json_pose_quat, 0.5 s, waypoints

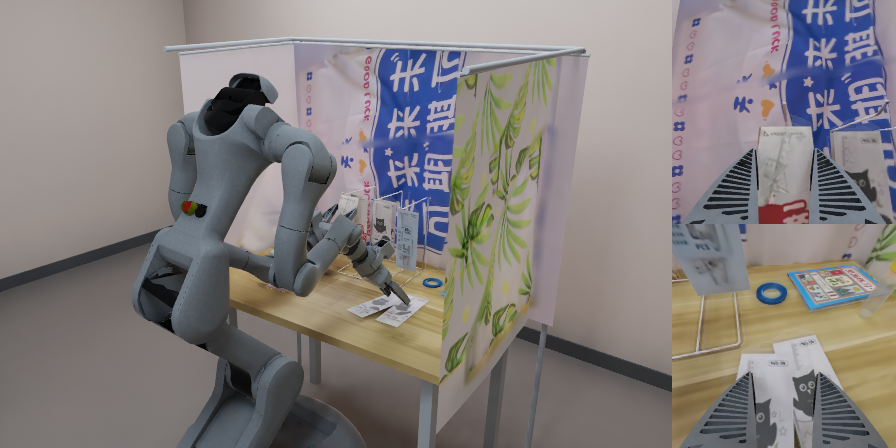R 468 -169 24, 61 -17 -77, -20 -98 6, 80. L 568 138 233, 96 8 28, 8 -100 0, 71. Camera -992 -1146 915, 72 61 -34, 65 -76 0
{"right": {"position": [0.468, -0.169, 0.024], "rotation": [0.060, 0.938, -0.084, 0.330], "gripper": 0.080}, "left": {"position": [0.568, 0.138, 0.233], "rotation": [0.035, -0.600, -0.025, -0.799], "gripper": 0.071}}

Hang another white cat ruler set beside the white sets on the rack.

{"right": {"position": [0.453, -0.136, 0.020], "rotation": [0.059, 0.941, -0.081, 0.324], "gripper": 0.079}, "left": {"position": [0.567, 0.138, 0.233], "rotation": [0.034, -0.601, -0.025, -0.798], "gripper": 0.068}}
